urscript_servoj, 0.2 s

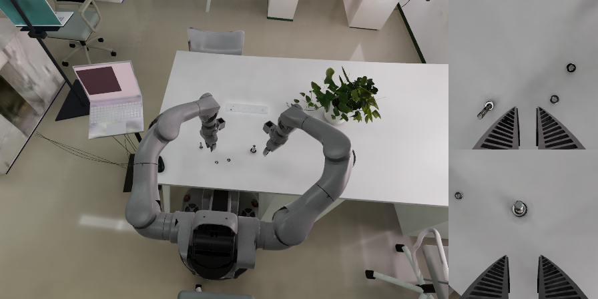R joints 39 -43 -138 -92 103 -58 10, 533 -244 129, 11 8 -99, 65 -76 0, 43. L joints -24 7 131 -62 -113 66 -13, 552 85 90, 2 -1 -100, -72 -70 -1, 26. Camera -170 -23 1293, 51 2 -86, 8 -100 3
servoj([0.6720, -0.7442, -2.4126, -1.6091, 1.8025, -1.0164, 0.1823]) # right
rq_move(163) # right
servoj([-0.4195, 0.1216, 2.2926, -1.0811, -1.9650, 1.1505, -0.2250]) # left
rq_move(200) # left

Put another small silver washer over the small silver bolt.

servoj([-0.3663, 0.1112, 2.2736, -1.1107, -2.1861, 1.1351, 0.0313]) # left
